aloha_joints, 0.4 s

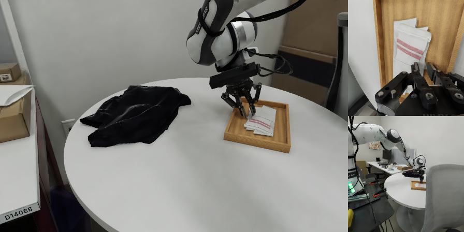R joints 12 70 -27 -66 6 118 34, 673 -152 33, -27 -33 -91, 58 69 -42, 24. Camera 104 329 403, 82 -31 -48, -35 -94 0
[0.202, 1.218, -0.475, -1.151, 0.105, 2.057, 0.597, 0.27]

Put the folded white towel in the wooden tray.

[0.225, 1.132, -0.491, -1.213, 0.094, 2.032, 0.586, 0.27]
